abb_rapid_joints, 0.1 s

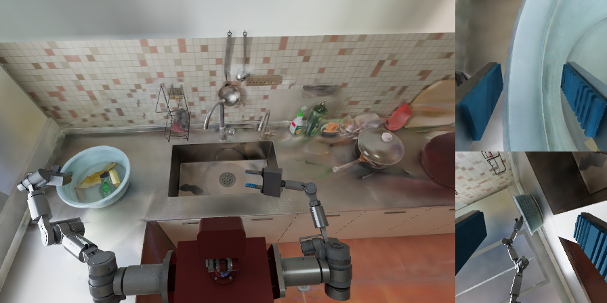R joints 127 -79 78 65 -91 68 40, 457 -143 345, 31 93 -21, -44 -5 -89, 74. L joints -137 -38 102 -41 -59 57 43, 544 807 319, 63 12 -77, -7 -98 -20, 48. Camera -97 -2 1413, 56 -3 -83, -5 -100 1
T_ROB_R: MoveAbsJ [127.3,-78.9,77.6,64.7,-90.9,68.0,39.7], vmax, fine, tool0;
T_ROB_R: g_MoveTo 73.9;
T_ROB_L: MoveAbsJ [-136.5,-38.2,102.4,-41.1,-58.8,56.6,42.8], vmax, fine, tool0;
T_ROB_L: g_MoveTo 47.8;

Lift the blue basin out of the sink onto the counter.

T_ROB_R: g_MoveTo 73.7;
T_ROB_L: MoveAbsJ [-134.5,-37.6,101.5,-43.0,-58.7,55.8,42.4], vmax, fine, tool0;
T_ROB_L: g_MoveTo 45.1;
